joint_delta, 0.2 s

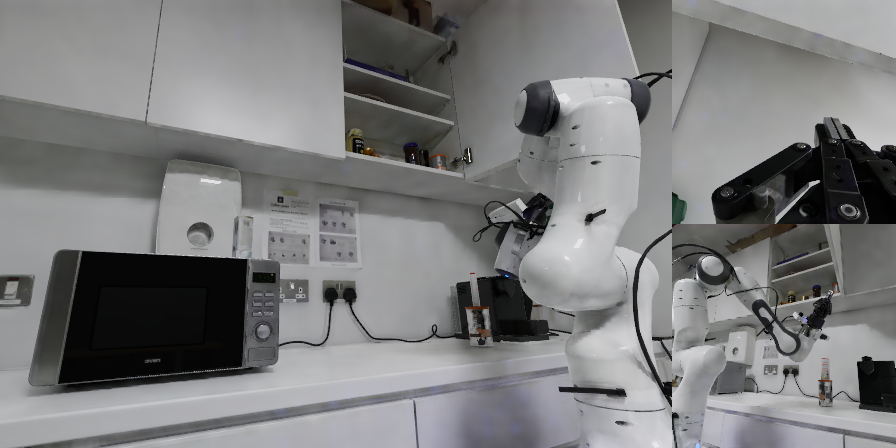R joints -1 -16 -34 -144 -153 64 -55, 300 -421 501, -14 -55 82, -97 24 0, 1. Camera -344 620 131, 88 -39 25, -40 -92 -2

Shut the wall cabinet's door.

R443662430648398467597501
